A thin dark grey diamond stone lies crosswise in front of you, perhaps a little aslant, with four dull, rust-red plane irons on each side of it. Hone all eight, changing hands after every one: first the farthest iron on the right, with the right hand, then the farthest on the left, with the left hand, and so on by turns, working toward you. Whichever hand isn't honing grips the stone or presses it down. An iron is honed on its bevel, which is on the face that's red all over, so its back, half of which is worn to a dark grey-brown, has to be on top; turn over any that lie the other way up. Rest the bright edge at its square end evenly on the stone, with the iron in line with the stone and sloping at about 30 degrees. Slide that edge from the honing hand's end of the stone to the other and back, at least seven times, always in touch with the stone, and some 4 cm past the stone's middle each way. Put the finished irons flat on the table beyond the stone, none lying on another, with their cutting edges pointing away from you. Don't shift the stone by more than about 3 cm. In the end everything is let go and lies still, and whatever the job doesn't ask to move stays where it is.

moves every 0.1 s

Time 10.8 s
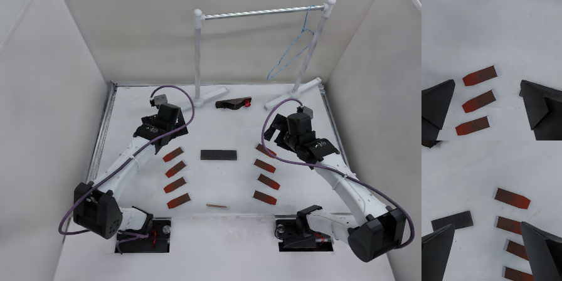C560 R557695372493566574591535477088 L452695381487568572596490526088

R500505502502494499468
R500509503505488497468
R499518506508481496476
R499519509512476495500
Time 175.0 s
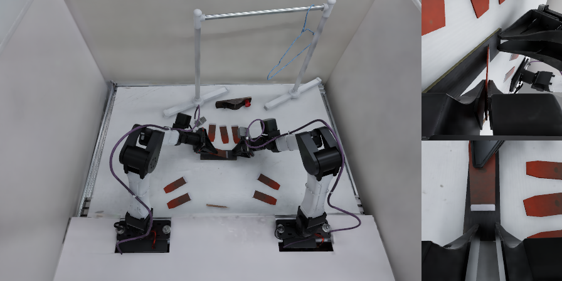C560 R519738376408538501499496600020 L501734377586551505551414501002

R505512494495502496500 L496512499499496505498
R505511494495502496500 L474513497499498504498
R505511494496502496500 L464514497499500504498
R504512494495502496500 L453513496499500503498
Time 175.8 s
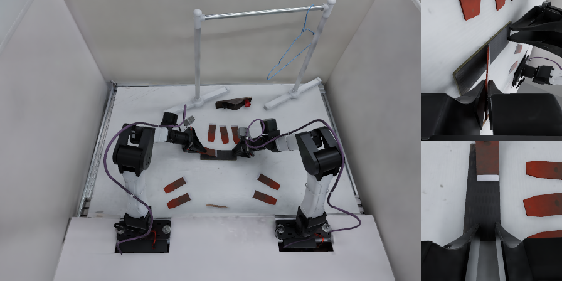C560 R519738376408538501499496600020 L487734378588548505548412500002

R505512494495502496500 L473511488
R505512494495502496500 L474511489499500503498
R505512494495502496500 L475510490499499503498
R505512494495502496500 L478510491499499503498
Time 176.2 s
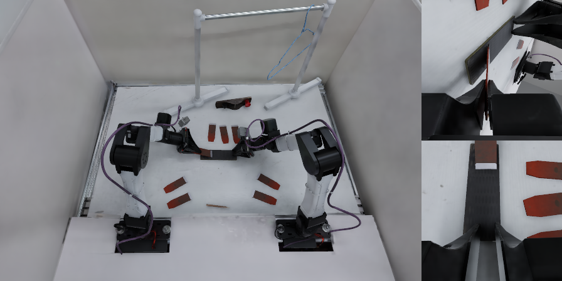C560 R519738376408538501499496600020 L482735378588547505547412500002

R505512494496502496500 L481510491499499503498
R505512494495502496500 L485507492499500502498
R505511494495502496500 L489504494499500501498
R505512494495502496500 L491502496500500499498
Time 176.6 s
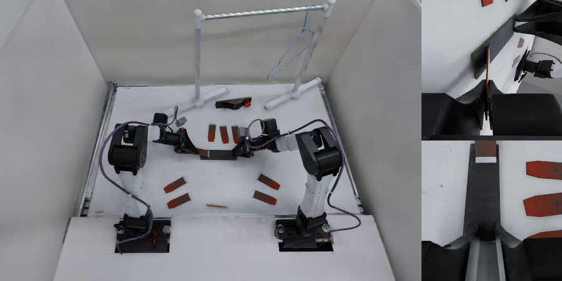C560 R519738376408538501499496600020 L479735378588546506546411500002

R505512494495502496500 L493501497
R505512494495502496500 L494501497
R505512494495502496500 L495502496
R505512494495502496500 L496502496
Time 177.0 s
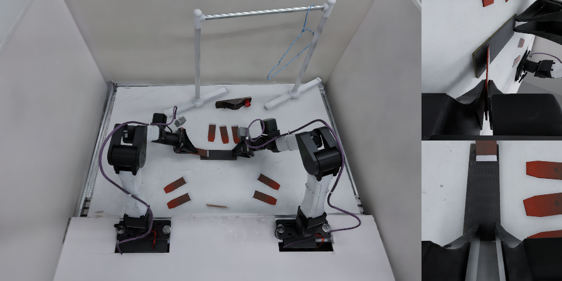C560 R519738376408538501499496600020 L478735378588546506546411499002

R505512494495502496500 L496501496
R505512494495502496500 L496501496
R504511494495502496500 L497502496
R504511494495502496500 L498502496
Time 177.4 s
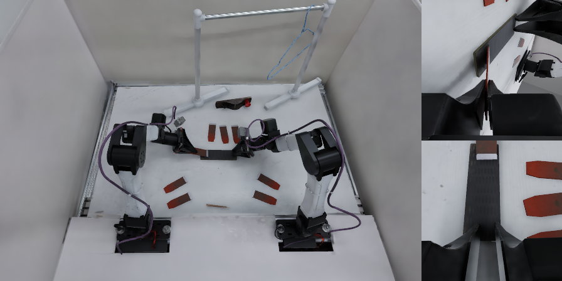C560 R519738376408538501499496600020 L477734378589546506546411499002

R505512494495502496500 L499502496
R505512495495502496500 L500502496
R505512495495502496500 L500502496
R505511494495502496500 L500502496
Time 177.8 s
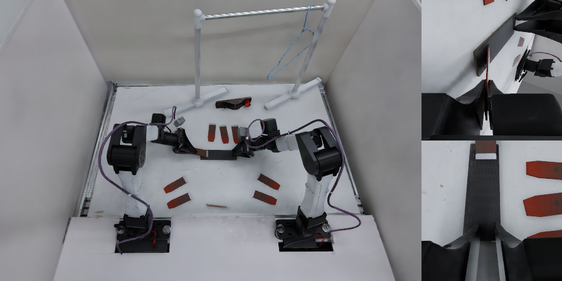C560 R519738376408538501499496600020 L477735378589546506546411499002

R505512494495502496500 L500502497
R505512494495502496500 L500501498
R505512494495502496500
R505512494495502496500
R505512494495502496500
R505511494495502496500
R505511494495502496500
R505512494495502496500 L498501503
R504512494495502496500 L497501504501499502498
R505512494495502496500 L504502507501499503498
R505512494495502496500 L510503509502498505498
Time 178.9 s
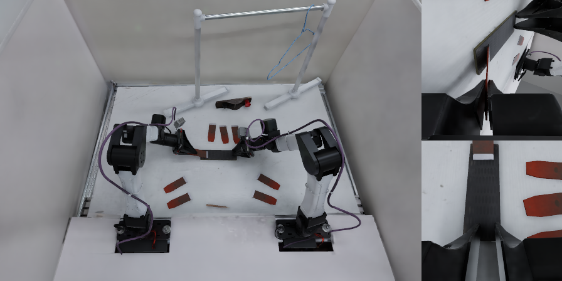C560 R519738376408538501499496600020 L477735377589545506545411500002

R505512495495502496500 L517503509502499505498
R505512494495502496500 L521503510502499505498
R505511494495502496500 L525503509503499505498
R505512494495502496500 L526502509502499505498
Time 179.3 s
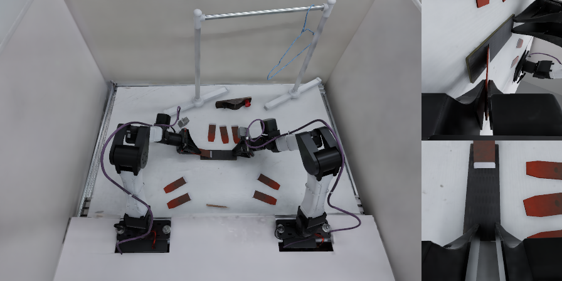C560 R519738376408538501499496600020 L483735377589546505546411500002

R504512494495502496500 L526502509502498505498
R504512494495502496500 L525502509502498505498
R505512494495502496500 L525502509503497505498
R505512495495502496500 L526502510503497505498
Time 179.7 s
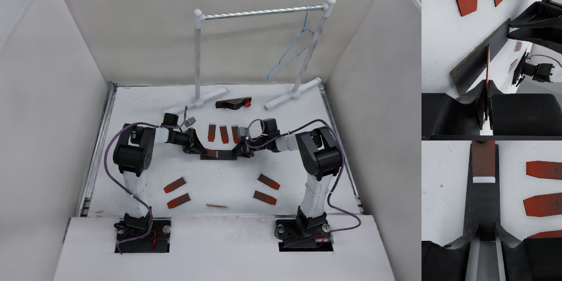C560 R519738376408538501499496600020 L489734377588547504547412500002

R505512495495502496500 L526501510503496505498
R505512494495502496500 L526501509503496505498
R505511494495502496500 L526501509503495505498
R505512494495502496500 L527501509503495505498
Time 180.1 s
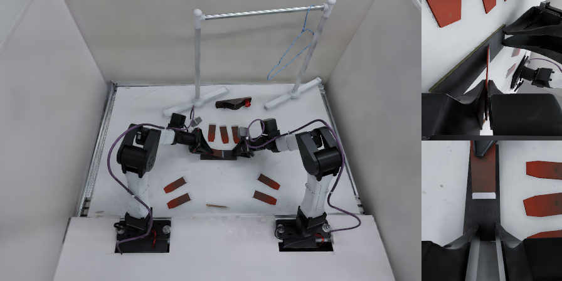C560 R519738376408538501499496600020 L495734377587549504549413500002

R505512494495502496500 L526501509503494504498
R505511494495502496500 L526501509503494504498
R505512494495502496500 L504503507502497503498
R505512494495502496500 L482505504501500502498
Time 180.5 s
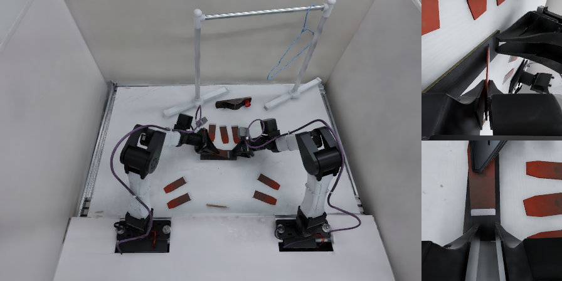C560 R519738376408538501499496600020 L502734376586550505550413501002

R505512494495502496500 L471506503501501502498
R505512494495502496500 L460506502501502501498
R504512494495502496500 L456505501
R505511494495502496500 L454505500502502500498
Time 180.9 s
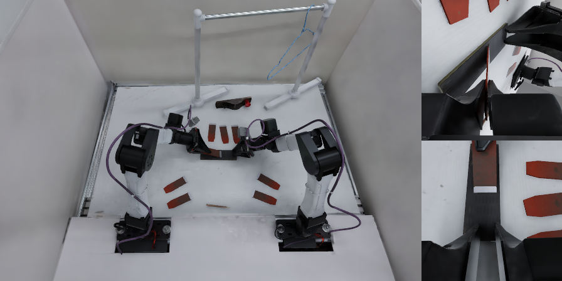C560 R519738376408538501499496600020 L493734377587548505548412501002

R505511494495502496500 L452505499502501500498
R505512495495502496500 L451504498502500500498
R505512494495502496500 L462504498
R505511494495502496500 L484504501502500503498
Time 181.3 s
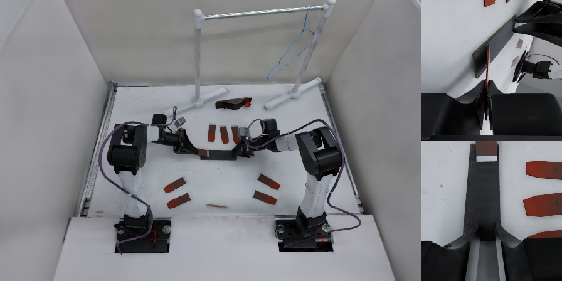C560 R519738376408538501499496600020 L477735378589546507546411502002

R505511494495502496500 L505503505503500504498
R505512494495502496500 L518503507503501505498
R504512494495502496500 L525503507503501505498
R504512494495502496500 L527502507503500505498
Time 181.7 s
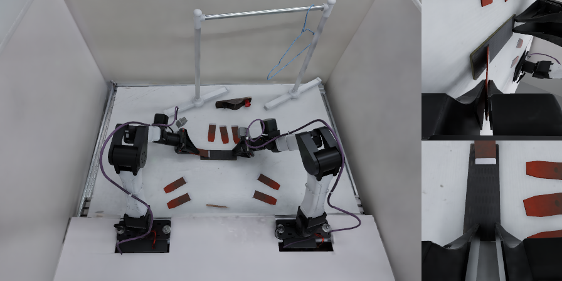C560 R519738376408538501499496600020 L480735377589546506546411501002

R505512494495502496500 L526502508503499505498
R505512495495502496500 L525502509503498505498
R505512495495502496500 L525502509503498505498
R505511494495502496500 L525502509503498505498
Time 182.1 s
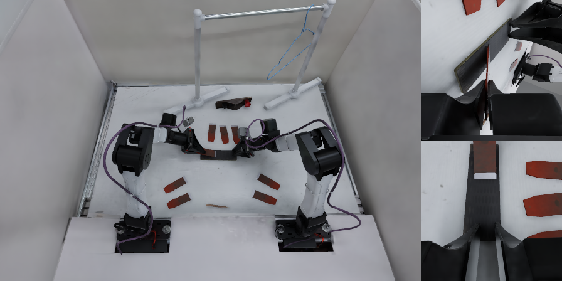C560 R519738376408538501499496600020 L488735377588547504547412500002

R505511494495502496500 L526501509503497505498
R505512494495502496500 L526501509503497505498
R505512494495502496500 L526501509503496505498
R505511494495502496500 L527501509503496504498
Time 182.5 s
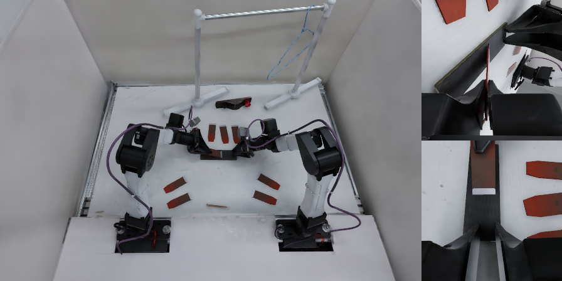C560 R519738376408538501499496600020 L495734377587549504549413500002

R505511494495502496500 L527501510503495504498
R505512494495502496500 L526501510503494504498
R505512494495502496500 L525500510503494504498
R505511494495502496500 L504502507502497503498
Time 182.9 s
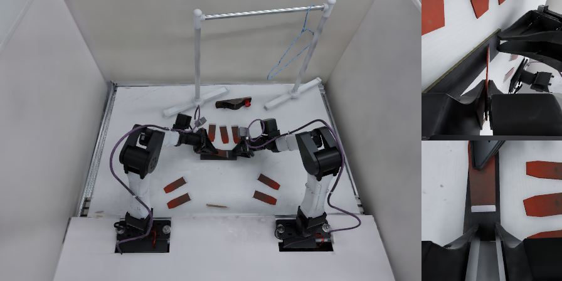C560 R519738376408538501499496600020 L501734377587550505550413501002

R504511494495502496500 L482504505501500502498
R504511494495502496500 L472505504
R505512494495502496500 L461505502501502501498
R505512495495502496500 L456505502502501501498
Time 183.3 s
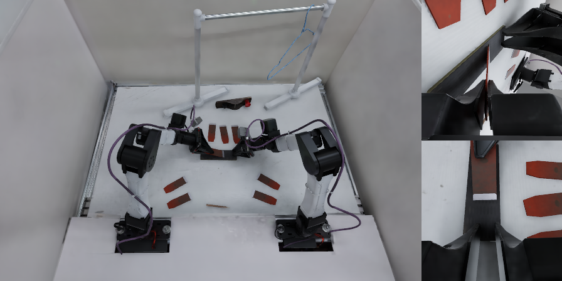C560 R519738376408538501499496600020 L494734377587549505549413501002

R505512495495502496500 L454505500502502500498
R505512494495502496500 L452504499502501500498
R505512494495502496500 L451504498502500500498
R505512494495502496500 L462504497
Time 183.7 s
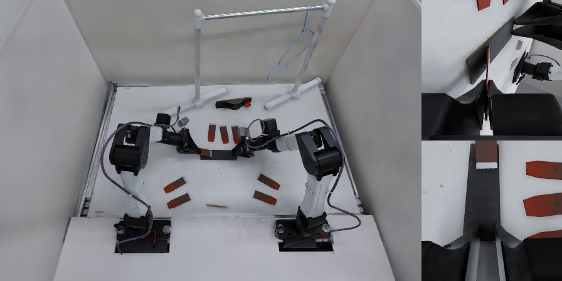C560 R519738376408538501499496600020 L482735378588546506546411501002

R505511494496502496500 L484503501503500503498
R505511494495502496500 L505503504503501504498
R505511495496502496500 L518503506503501504498
R505511494495502496500 L525502506503501505498
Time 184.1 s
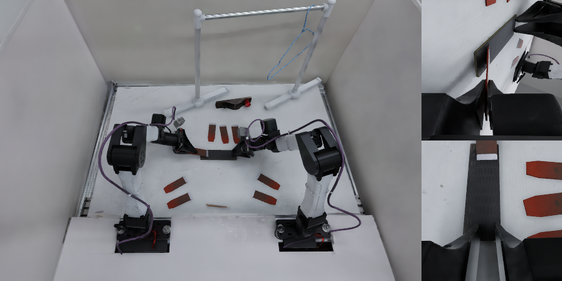C560 R519738376408538501499496600020 L479735378589546506546411501002

R504511494496502496500 L527502507503501505498
R505511495496502496500 L526502508503499505498
R505511495495502496500 L525502509503498505498
R505511495495502496500 L525502510503498505498
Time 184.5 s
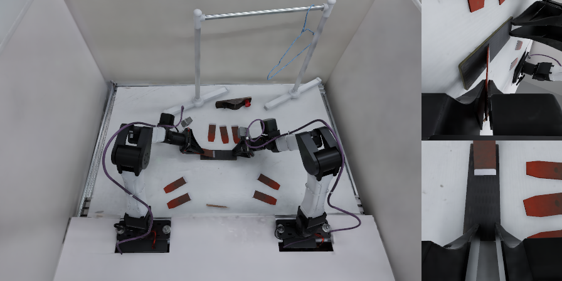C560 R519738376408538501499496600020 L486735377588547505547412500002

R505511494496502496500 L526501509503498505498
R504511494496502496500 L525501509503497505498
R505511495495502496500 L526501509503496505498
R505511495495502496500 L526501510503496504498
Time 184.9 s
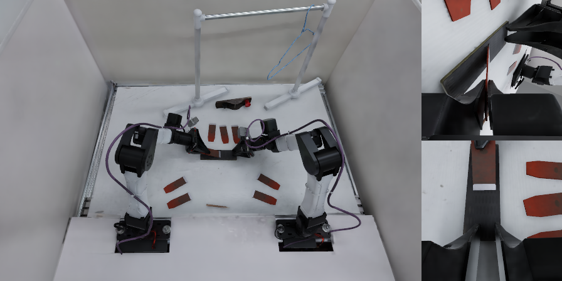C560 R519738376408538501499496600020 L493734377587548504548412501002

R505511495495502496500 L527501509503495504498
R504511494495502496500 L527501509503495504498
R504511494496502496500 L526501509503495504498
R505511495496502496500 L525500509503494504498
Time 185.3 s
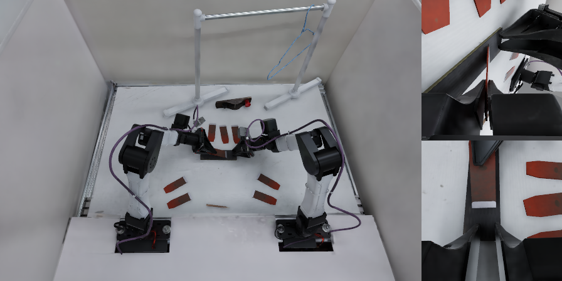C560 R519738376408538501499496600020 L500734377587550505550413501002

R505511495495502496500 L503502507502497503498
R505511495495502496500 L482504504501500502498
R505511495495502496500 L471505503
R505511495495502496500 L461505502501502501498
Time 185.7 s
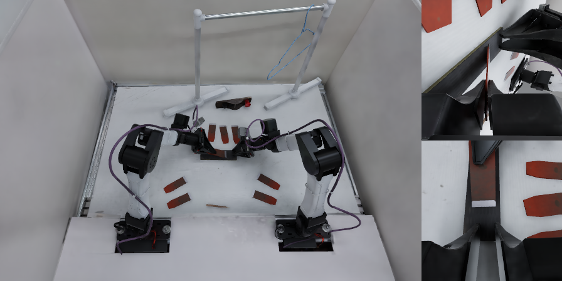C560 R519738376408538501499496600020 L497734377587549505549413501002

R505511495495502496500 L458505502
R505511495496502496500 L460504500502502500498
R504511494495502496500 L467504500
R504511494495502496500 L473504499
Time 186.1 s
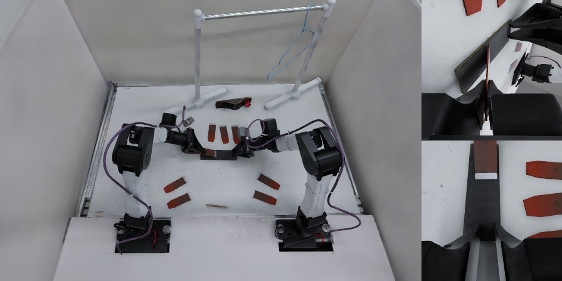C560 R519738376408538501499496600020 L486735377588547505547412501002

R505511494495502496500 L478503498
R505511495496502496500 L481503499502501502498
R505511495495502496500 L483503501
R505511495496502496500 L485503502
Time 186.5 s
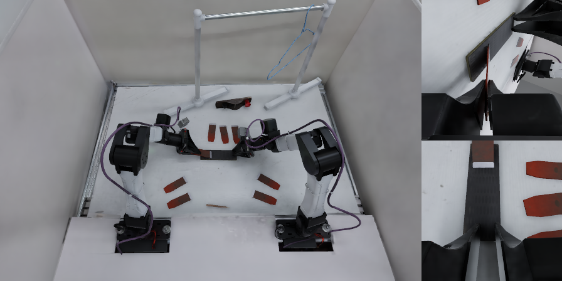C560 R519738376408538501499496600020 L481735376589546504546411500002

R505511495496502496500 L486503502502499502498
R505511495495502496500 L487502503502499502498
R505511494495502496500 L490502503502499503498
R505511495495502496500 L492501503502500501498
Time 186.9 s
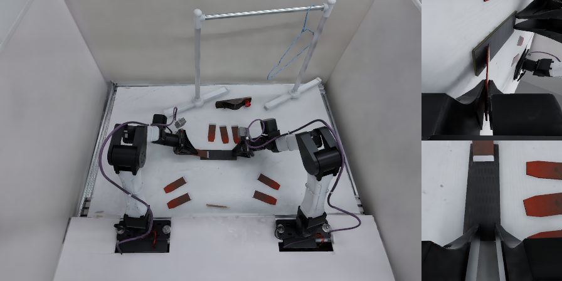C560 R519738376408538501499496600020 L478735376589546505546411501002

R504511494496502496500 L493499502501500500498
R504511494495502496500 L494499502
R504511494495502496500 L496499503
R505511495495502496500 L498499503
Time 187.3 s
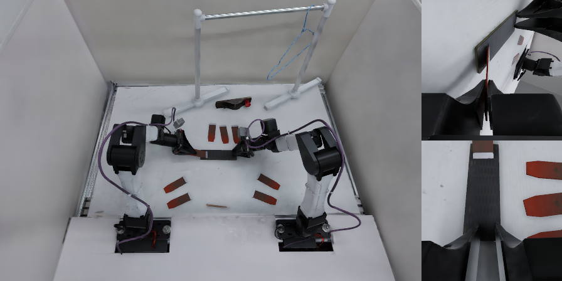C560 R519738376408538501499496600020 L477735376589545505545411501002

R505511495495502496500 L499499503
R505511495495502496500 L499499503
R505511495495502496500 L499499503
R505511495495502496500 L499499503
R505511495496502496500 L500499503
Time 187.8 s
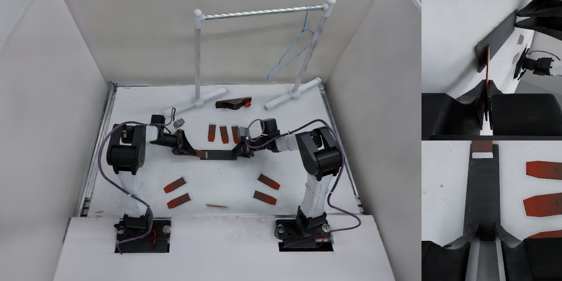C560 R519738376408538501499496600020 L477735376589545505545411501002

R505511495495502496500 L500499504
R505511494495502496500 L500499504
R505511495495502496500 L500499504
R504511494495502496500 L500500503
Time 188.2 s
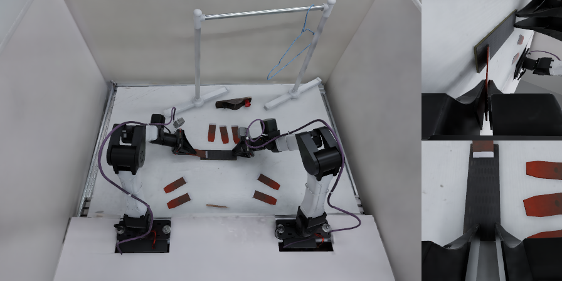C560 R519738376408538501499496600020 L477734377589545505545411500002

R504511494495502496500 L500500502
R504511494495502496500
R505511495495502496500
R505511495496502496500 L499502502501499502498
R505511495495502496500 L498503503502499503498
R505511495495502496500 L504505506502498504498
R505511495495502496500 L511505508503498505498
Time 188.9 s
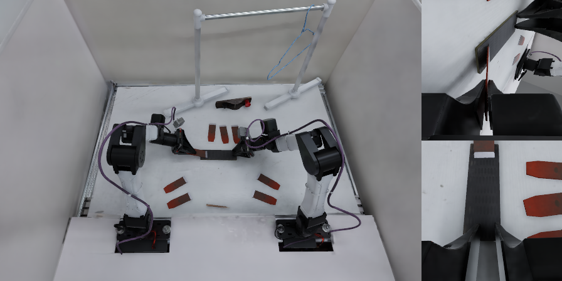C560 R519738376408538501499496600020 L477735377589546506546411501002

R505511495495502496500 L517504508503499505498
R505511495496502496500 L522504507503499505498
R504511494495502496500 L526504505503500505498
R504511494495502496500 L527504504503500505498
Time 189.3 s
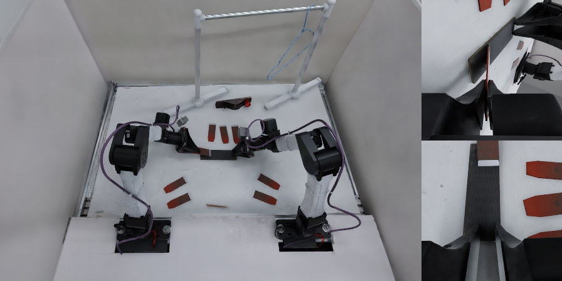C560 R519738376408538501499496600020 L482735379588547506547412500002

R505511495495502496500 L527504503502499505498
R505511495495502496500 L526504503502499504498
R505511495496502496500 L526504503502498504498
R504511494495502496500 L526503502502498504498
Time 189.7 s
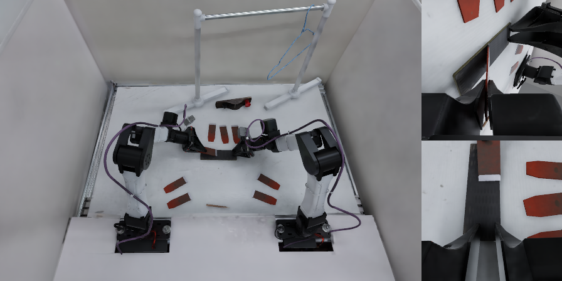C560 R519738376408538501499496600020 L489734379587549506549413499002

R505511494495502496500 L526503502501497504498
R505511495495502496500 L527503501501497504498
R505511495496502496500 L527503500501496504498
R505511494495502496500 L527503500501496504498
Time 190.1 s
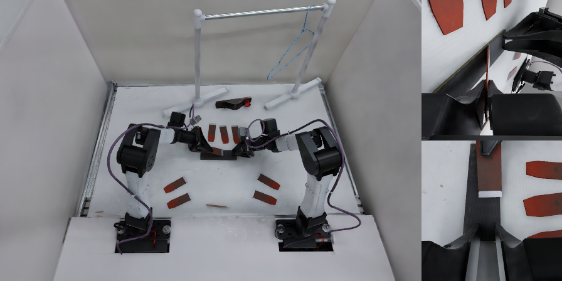C560 R519738376408538501499496600020 L496734379586550507550414499002

R505511495495502496500 L526503500501496504498
R505511495495502496500 L524503500500495504498
R504511494495502496500 L502505497500498503498
R504511494495502496500 L482507495499501502498
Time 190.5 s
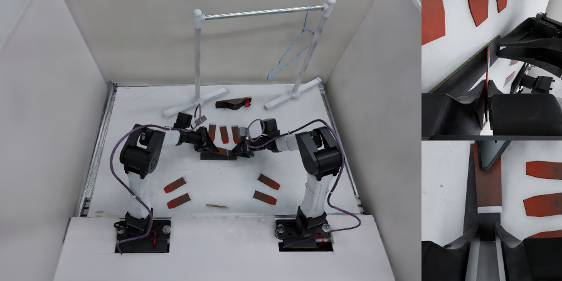C560 R519738376408538501499496600020 L501734379586551508551414500002

R505511494495502496500 L472508494499503501498
R505511495495502496500 L460508492499503500498
R505511495496502496500 L454507492
R505511495496502496500 L453507492500503500498
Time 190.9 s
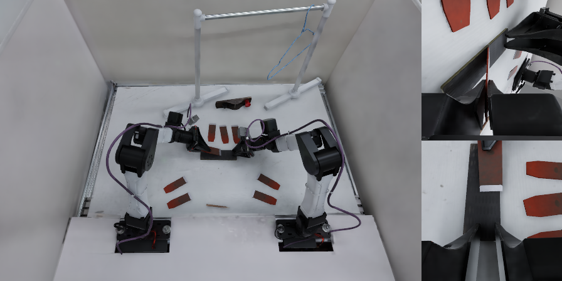C560 R519738376408538501499496600020 L491734380587549507549413500002

R505511495495502496500 L451507490500502500498
R505511495495502496500 L451506488501501500498
R505511495495502496500 L461506488
R504511494495502496500 L483506492
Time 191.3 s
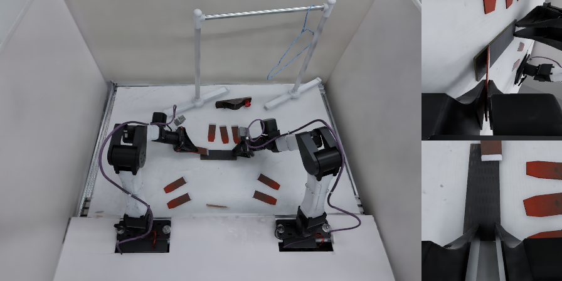C560 R519738376408538501499496600020 L477735380588547509547412500002

R504511494495502496500 L504506496501501503498
R504511494495502496500 L518505497501502504498
R505511495496502496500 L524505498501502504498
R505511495496502496500 L528504498501501504498
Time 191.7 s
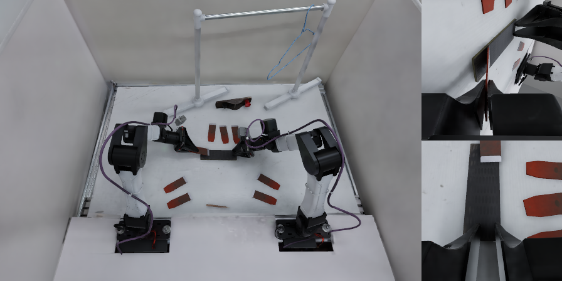C560 R519738376408538501499496600020 L480734379588547507547412499002

R505511495495502496500 L528504499501500504498
R505511495495502496500 L527504500500499504498
R505511495495502496500 L526504500500499504498
R505511495495502496500 L526504499500498504498
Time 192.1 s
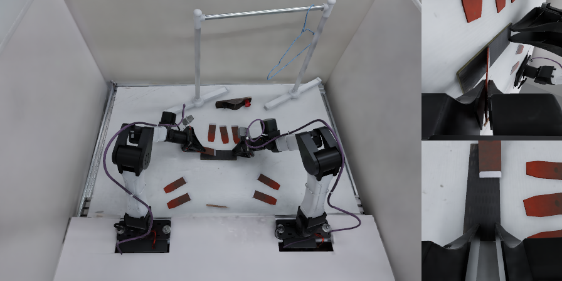C560 R519738376408538501499496600020 L487734379587548506549413499002

R505511495495502496500 L525504500500498504498
R505511494495502496500 L526504500501497504498
R504511494495502496500 L526504500501497504498
R504511494495502496500 L526503499501497504498
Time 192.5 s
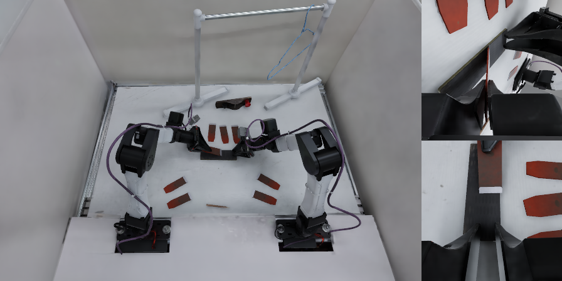C560 R519738376408538501499496600020 L493734379586550507550413499002

R505511495495502496500 L526503499500496503498
R505511495495502496500 L525503499500496503498
R505511495496502496500 L525503499500496503498
R504511494495502496500 L503505496499498502498
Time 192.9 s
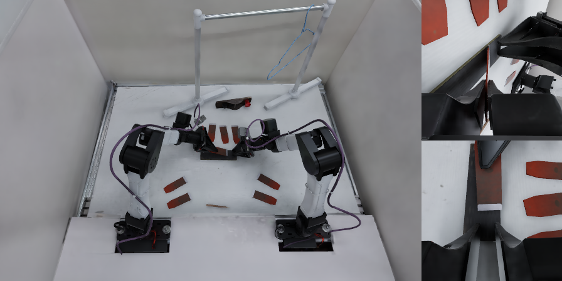C560 R519738376408538501499496600020 L501734379585551508552414499002

R505511494495502496500 L482507494499501501498
R505511495495502496500 L471508494498502501498
R505511495495502496500 L460508492499503500498
R505511495496502496500 L454508491499503500498
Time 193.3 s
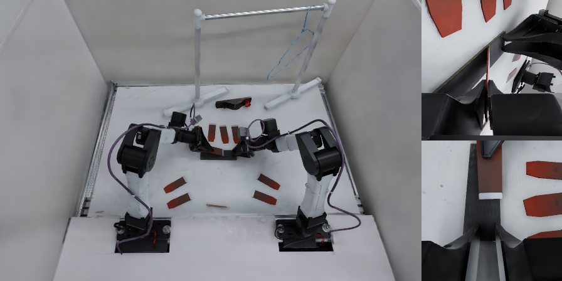C560 R519738376408538501499496600020 L494734380586550507550414499002

R505511494495502496500 L453507490500503499498
R505511495495502496500 L451507489
R504511494495502496500 L451506488500501499498
R504511494495502496500 L462506487
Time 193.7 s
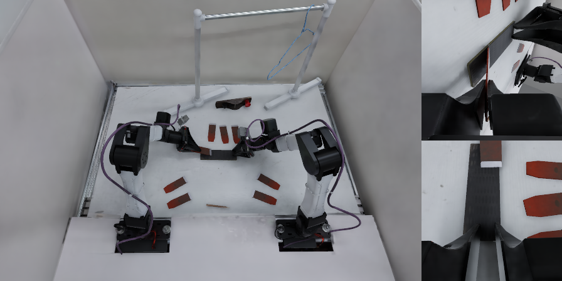C560 R519738376408538501499496600020 L480734380588547508548412500002

R504498494495502496500 L477502489498496503498
R505484495495502496500 L491497490495491505498
R505485495495502496500 L498491495493484508498
R504485495496502497500 L499486500491478511498
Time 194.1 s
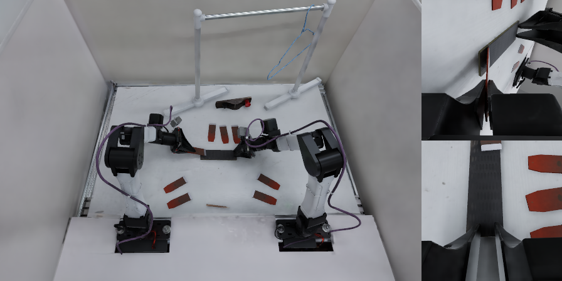C560 R520738375409542501501499600020 L475734379585551513550414508002

R501486498 L501482509491475511498
R499485500 L504480515491473511498
R499485500 L505482519491472510498
R499485500 L504485519490471510498
